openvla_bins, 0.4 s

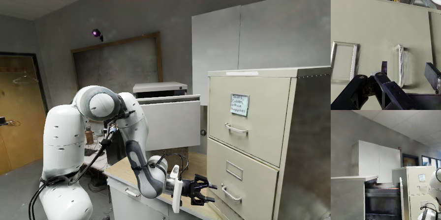R 219 376 732, 98 14 -14, -12 98 13, 60. Camera 781, -5 -97 -23

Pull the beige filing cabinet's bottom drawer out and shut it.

127 127 129 125 127 129 175
